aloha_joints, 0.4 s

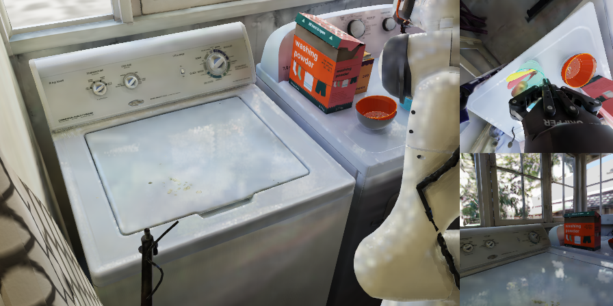R joints -22 27 -27 -84 13 111 -15, 500 -485 131, 2 -3 -100, 60 80 -1, 4. Camera -266 490 774, 71 -33 -62, -42 -91 0
[-0.392, 0.472, -0.477, -1.460, 0.218, 1.934, -0.254, 0.04]

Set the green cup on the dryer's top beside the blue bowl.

[-0.402, 0.482, -0.469, -1.466, 0.248, 1.979, -0.285, 0.32]
